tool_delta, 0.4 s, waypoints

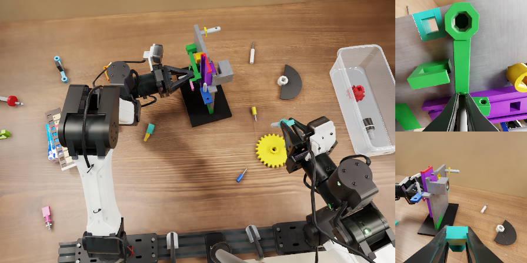R 194 651 275, -41 15 90, 91 0 42, 18. L -29 763 471, 96 -1 26, 4 -98 -21, 8. Camera 891, -1 93 37, 100 1 0

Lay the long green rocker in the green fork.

R500500500500500500482 L500489497501501497498
